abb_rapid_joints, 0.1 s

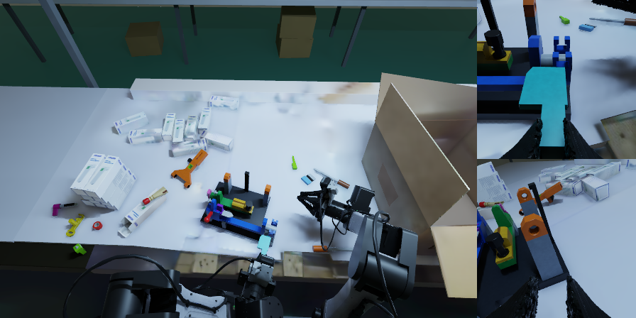R joints -22 104 49 5 -77 -35, 382 -206 127, 50 85 -18, 81 -53 -25, 22. L joints -85 94 29 26 -64 -33, 180 -66 101, 92 -26 -28, -28 -96 -4, 16. Camera -53 -8 872, 62 3 -78, 4 -100 -1
T_ROB_R: MoveAbsJ [-22.0,104.2,48.8,5.3,-77.2,-34.7], vmax, fine, tool0;
T_ROB_R: g_MoveTo 22.2;
T_ROB_L: MoveAbsJ [-84.9,93.5,28.9,26.3,-64.5,-32.9], vmax, fine, tool0;
T_ROB_L: g_MoveTo 15.5;

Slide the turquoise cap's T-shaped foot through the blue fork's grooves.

T_ROB_R: g_MoveTo 21.4;
T_ROB_L: MoveAbsJ [-84.9,92.5,29.5,26.4,-63.1,-32.5], vmax, fine, tool0;
T_ROB_L: g_MoveTo 0.0;
